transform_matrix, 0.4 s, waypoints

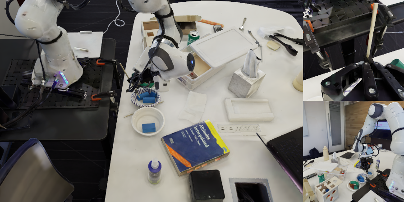R 284 -18 161, -71 31 -63, 42 91 -2, 5. Camera 354 -813 1076, 2 59 -81, 100 -3 0
matrix: -0.562 0.417 -0.714 0.284 0.278 0.909 0.312 -0.018 0.779 -0.023 -0.626 0.161; gripper: 0.005

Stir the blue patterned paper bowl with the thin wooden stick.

matrix: -0.576 0.398 -0.714 0.319 0.248 0.917 0.311 -0.035 0.779 0.002 -0.627 0.161; gripper: 0.000
